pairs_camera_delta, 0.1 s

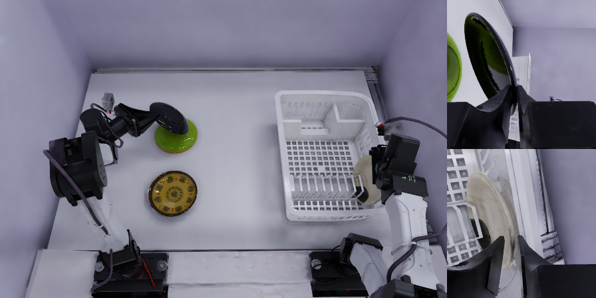R 455 68 893, 38 -17 91, 92 -3 -39, 19. L -222 -109 1007, 66 -58 47, 11 -55 -83, 5. Camera 968, 0 -50 -87

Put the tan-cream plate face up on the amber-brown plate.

R: position x=-9 y=+1 z=+2 rotation rx=-1.0 ry=+3.3 rz=-2.2 grip=-5 | L: position x=+0 y=+0 z=+0 rotation rx=-0.1 ry=+0.1 rz=+0.0 grip=-5
